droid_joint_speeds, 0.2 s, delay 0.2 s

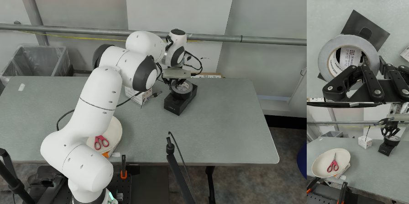R joints -34 43 5 -86 -4 128 -24, 614 -351 118, -2 1 -100, 6 100 1, 22. Camera -421 -234 1116, 68 -1 -73, -1 -100 0

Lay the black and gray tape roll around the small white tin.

[0.00, 0.00, 0.00, 0.00, 0.00, 0.00, 0.00, 1.00]
